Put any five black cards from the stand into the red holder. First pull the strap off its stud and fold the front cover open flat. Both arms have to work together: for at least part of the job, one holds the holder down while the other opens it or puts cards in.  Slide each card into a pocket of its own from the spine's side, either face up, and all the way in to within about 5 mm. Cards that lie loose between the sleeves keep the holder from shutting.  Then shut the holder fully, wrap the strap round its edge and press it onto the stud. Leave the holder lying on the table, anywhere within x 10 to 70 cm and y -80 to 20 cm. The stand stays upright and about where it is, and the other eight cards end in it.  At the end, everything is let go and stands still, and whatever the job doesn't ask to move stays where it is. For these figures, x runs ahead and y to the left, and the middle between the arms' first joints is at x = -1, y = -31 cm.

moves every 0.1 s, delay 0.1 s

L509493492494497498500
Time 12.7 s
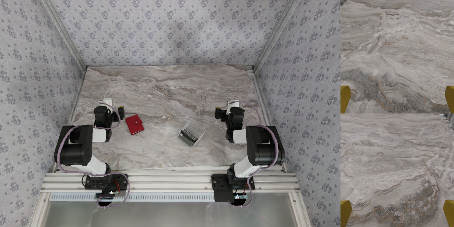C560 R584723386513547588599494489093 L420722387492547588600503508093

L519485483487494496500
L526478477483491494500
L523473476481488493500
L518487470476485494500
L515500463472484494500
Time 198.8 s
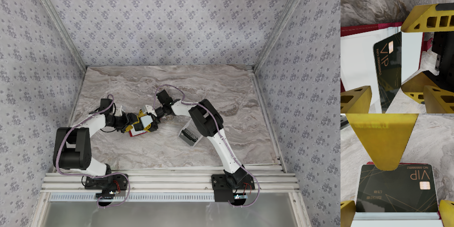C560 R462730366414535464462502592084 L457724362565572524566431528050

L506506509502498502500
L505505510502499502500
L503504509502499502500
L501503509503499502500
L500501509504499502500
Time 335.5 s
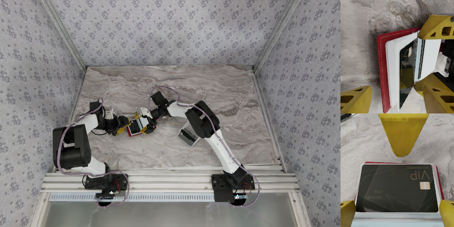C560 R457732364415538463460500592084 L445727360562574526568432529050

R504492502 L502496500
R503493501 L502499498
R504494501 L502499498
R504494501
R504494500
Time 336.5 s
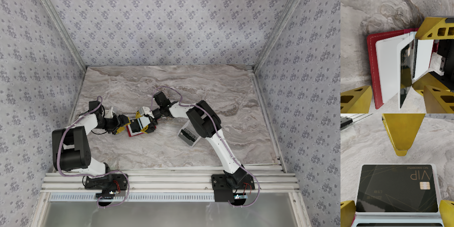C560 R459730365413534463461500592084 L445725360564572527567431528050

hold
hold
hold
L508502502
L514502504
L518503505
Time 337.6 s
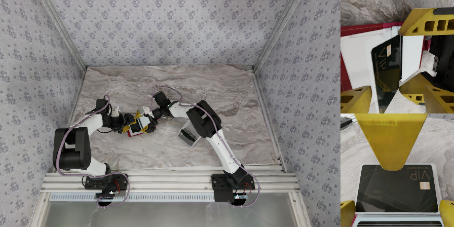C560 R459730365413535464462501592084 L453724361566572524566430528050

L504507507502498503500
L505507508502499502500
L504506507502499502500
L503506506
L502505505
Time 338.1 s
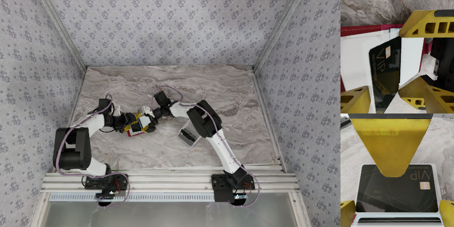C560 R459730365413535464462501593084 L454725362563573525567432530050

L502505505
L502505504
L502505504
L502505504
R498499499 L501504504
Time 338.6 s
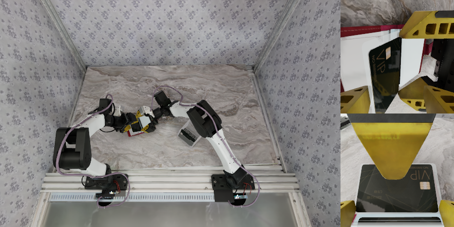C560 R459730365413535464462501593084 L455725363563574526567432530050

R498499499 L501504502
R498499499 L500503499
L500502497
L500502497
L499502496
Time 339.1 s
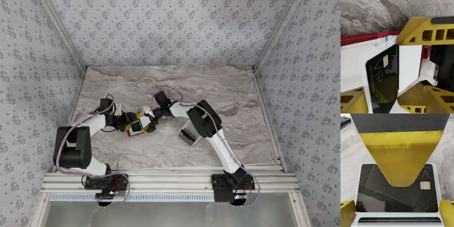C560 R459730365413535464462501593084 L455726364563573528567431528050

L499502496
L500502496
L500501497
L499501497
L499501498
L500501498
R500499500500500501514 L500501498
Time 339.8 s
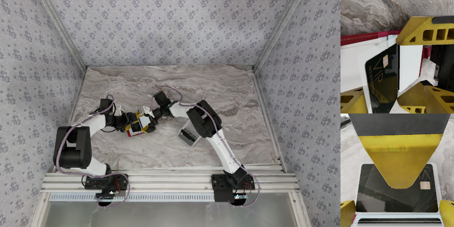C560 R459730365413535464462501593084 L455726364563573527567432528050

R500499501500500501509 L500500498
R501500501500500501506
R502501502
R503501502
R503501501
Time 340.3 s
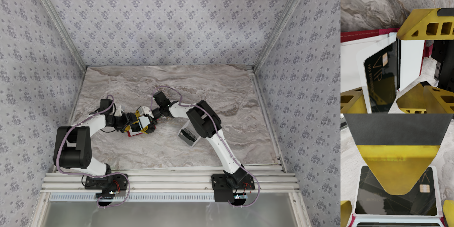C560 R458730365413534464462499592092 L455726363563573526567432529050

R505499502
R507497503
R517491506
R527484510
R537476513
R541472512
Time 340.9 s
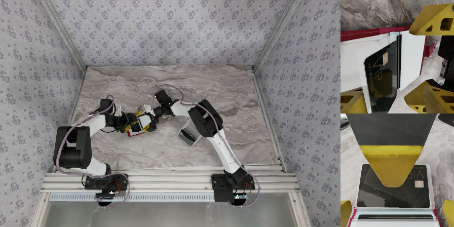C560 R463726369412534466463498593092 L455726363563573526567432529050

R541474508497498499500
R529484500496497498500
R524483491499495494500
R523480483502493490500
R528479477506491485500 L508494506
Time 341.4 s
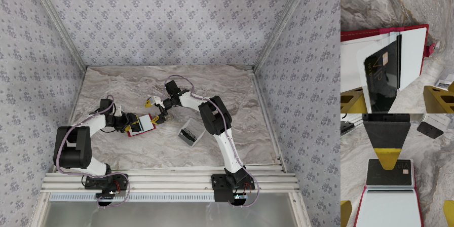C560 R473718373413536467463497593092 L455726363563573526567432529050

R534482476510491480500 L517489510
R541492473511491476500 L526486515
R547502470510491473500 L528486519502500501500
R552508468510491472500 L527490521
R554509467511491472500 L526492523502497502500
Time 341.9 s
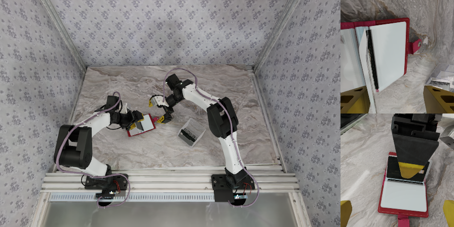C560 R482708368424557467454489588092 L464723365565573523567431528050

R543511471506493478500 L516493520503496502500
R545515469505492477500 L514497521504496501500
R547519468505492475500 L515500521504496501500
R541520470502493478500 L512501521505497501500
R540515471503493479500 L495498512506497501500
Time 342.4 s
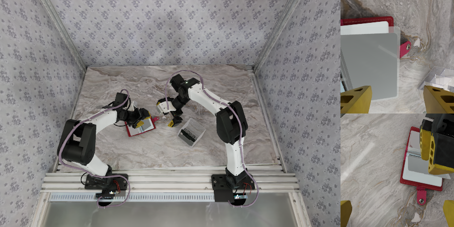C560 R495707361441576474445486583092 L472723367564574520567433530050

R539515473504493480500 L474494505507497501500
R542517470504493479500 L463494499506497501500
R543517470504493478500 L457495489506500501500
R542517472505493478500 L460498481504503501500
R542518473504493478500 L462501476503505501500
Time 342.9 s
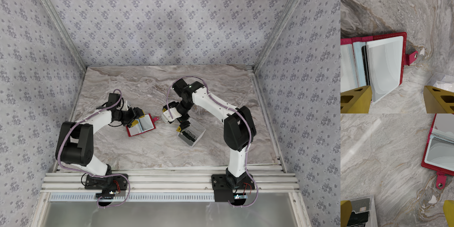C560 R505708355456587480439486578092 L462722369563573527566432533050

R540519475504493477500 L464503475503505501500
R537519477504493478500 L468504475503506500500
R534518479503494480500 L474503477503506500500
R532517481502495481500 L480502480503506500500
R529514484500496484500 L487501483502506500500
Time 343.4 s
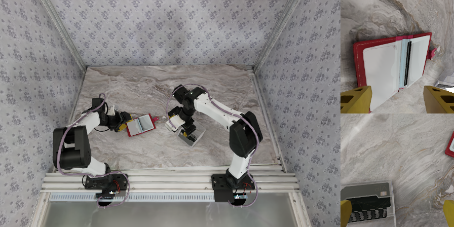C560 R513711350473596489432489573092 L446724363562573528566432532050

R527516484500496485500 L494500486502505500500
R527519483499496486500 L500499489502505500500
R525519483499496486500 L502499491502504499500
R522518486499496488500 L501499493502503499500
R520516489500497489500 L501499493
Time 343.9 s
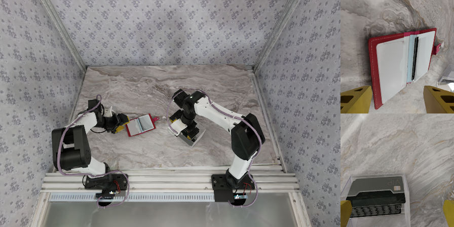C560 R517714347482598491430493571092 L444724361563573526567432529050

R520516489500497489500 L501499493
R520515489501496489500 L501499494
R518514489500497490500 L501498497
R517512490499497491500
R515510492498498492500
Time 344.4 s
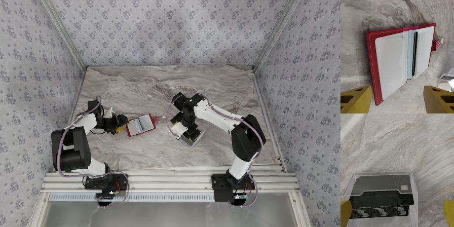C560 R519717346486599493429494570092 L444724360564573526567431527050

R515509491498498493500
R515509491497498493500
R515509490497498493500
R513507492497498494500
R510505493498499495500
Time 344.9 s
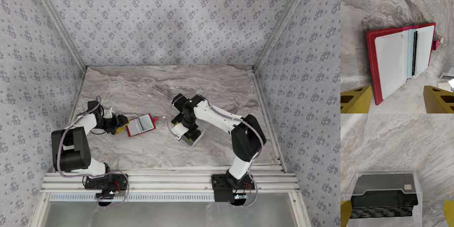C560 R520718346488599494428496569092 L445724360564572526567431527050

R508503494498499496500
R506502495498499497500
R503501496
R501500497
hold
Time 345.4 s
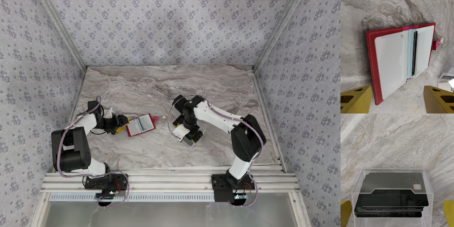C560 R523719344492599492427500568092 L445724360564572526567431527050

hold
hold
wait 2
R500501501 L501505501499500500495
R501501502 L503510501499500500495
R501502502500501500500 L504513502500500500495
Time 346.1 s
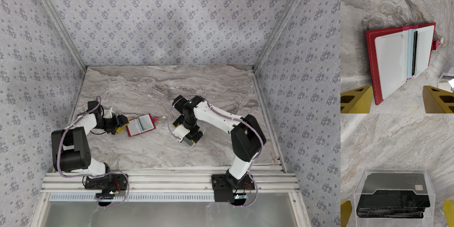C560 R523719344493599492427500568092 L445724359564572526567431527047

R502502502 L504514503500500500495
R502502502 L503513506500500501495
R502504503 L503510507500500501495
R503505504 L503508505500500501495
R502506505 L502508504500500501495
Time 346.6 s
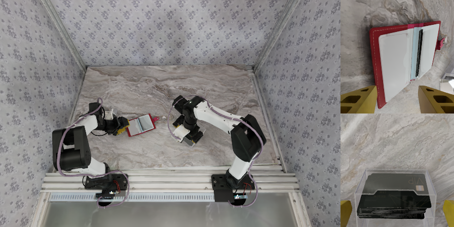C560 R523719344493599491427501568092 L445727359564572526567431527037

R502506505 L501507504499500501495
R501507506 L501506504499500501495
R501507508 L501506504499500501495
R500506509 L500505504500500501495
R499505509 L499503504500500501495
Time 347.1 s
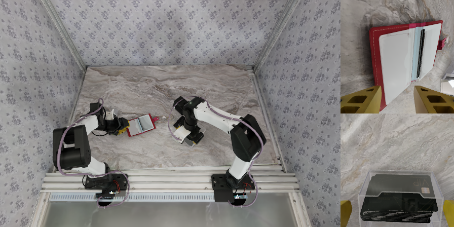C560 R524720343494599490426502567092 L446728359564572525567431528029

R499505508 L498502503501500501495
R499504508 L499501502
R498504508 L499500502
R498504507
R498503505
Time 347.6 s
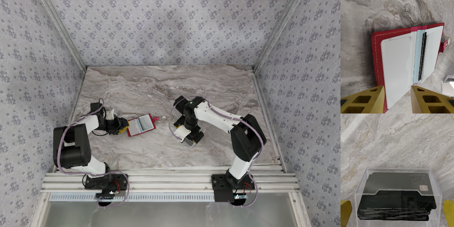C560 R524721344493599492427500568092 L446729360564573526567431527024

R499503502
R500503501
R501503500
R501503499
hold
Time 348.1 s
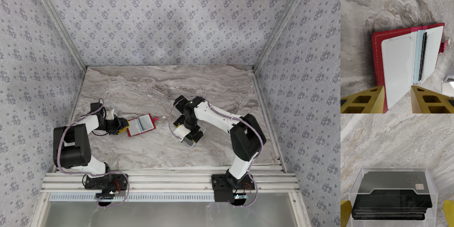C560 R524721345492599492427500568092 L446729360564573526567431527024

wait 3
R501501500499501500500 L500502501
R502503501 L501504501
R502503501 L501506501
R501503501 L500507500
R500503501 L500509499
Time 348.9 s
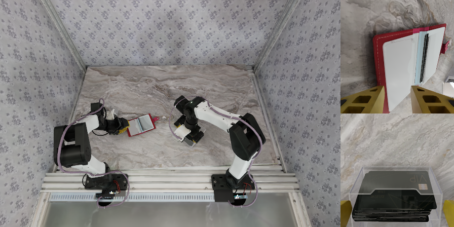C560 R525722345493599491428501569092 L446730360564573526567431527024

R499503501 L500511498
R500502501 L500510496
R499501501 L500511495
R499501501 L500511494
R499502500 L500513494
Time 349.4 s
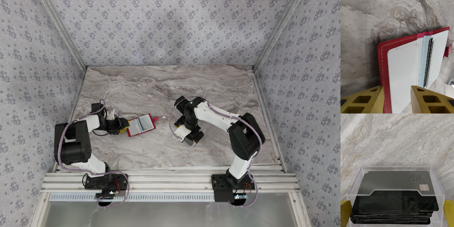C560 R525723346493599491428501569092 L445732361564573526568431527024

R500502500 L500514494
L501511494
L501508494
L501508494
L500508494
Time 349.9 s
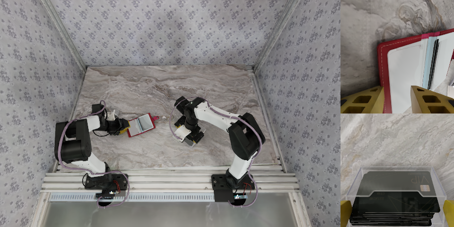C560 R525724346493599491428501569092 L445733361564572526567431527024

L500508494
L500508494
L500508494
L500508494
L500508494
L500508494
L500508494
L500508494
L500508494
L500508494
R499500500500500501495 L500508494
R499500500500500501495 L500508494
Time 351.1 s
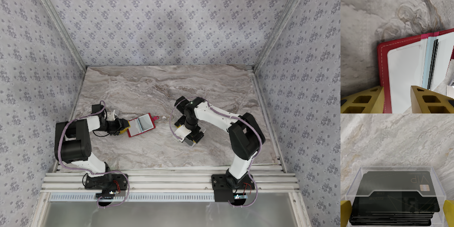C560 R525724346493599491428501569092 L446733361564572527567430526024

R499500500500500501495 L500508494
R499499500500500501495 L500508494
R499499500500500500495 L500508494
R500499500500500500495 L500508494
L500508494
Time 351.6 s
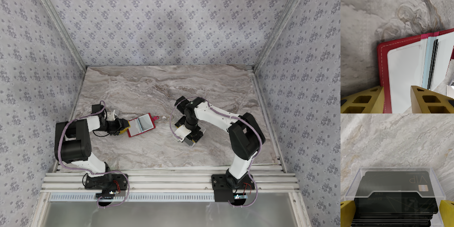C560 R525724346492599491428500569084 L446733361564572527567430526024

L500508494
L500508494
R500499500500500500508 L500508494
L500508494
L500508494
L500508494
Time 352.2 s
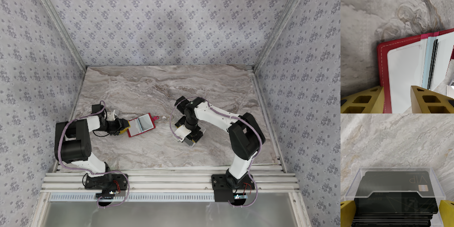C560 R525724346492599491428500569084 L446733361564572527567430526024

L500508494
L500508494
L500508494
L500508494
R499499500500500500514 L500508494
R499499500500500500509 L500508494
R499499500500500500506 L500508494
L500508494
L500508494
